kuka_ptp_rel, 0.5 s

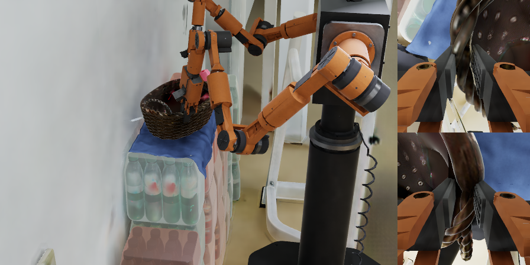R joints 153 -68 -106 -76 60 124 32, 498 -263 371, 3 39 -92, -5 -92 -39, 17. L joints -126 -106 142 -101 -22 110 -103, 480 -12 367, 20 -34 -92, 52 -76 39, 15. Camera 154 1774 1264, 14 -87 -47, -99 -16 0

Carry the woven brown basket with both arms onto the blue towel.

R: PTP_REL {A1 8.03, A2 5.55, A3 -3.47, A4 22.00, A5 -2.29, A6 -1.23, A7 -30.64}
R: GRIP(0.0)
L: PTP_REL {A1 -4.98, A2 -8.55, A3 14.40, A4 16.36, A5 2.38, A6 -9.74, A7 -23.33}
L: GRIP(0.0)
